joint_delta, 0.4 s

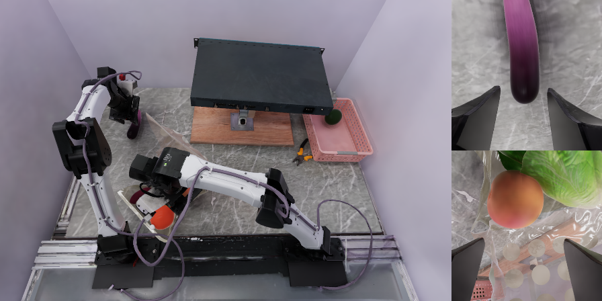R joints 74 132 132 -82 10 -65, 188 123 146, 21 10 -97, 64 73 22, 87. L joints 9 128 112 -52 7 15, 489 370 79, 39 -7 -92, -13 -99 1, 53. Camera -122 8 855, 52 -3 -86, -2 -100 2

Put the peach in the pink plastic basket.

R503525522475513471501
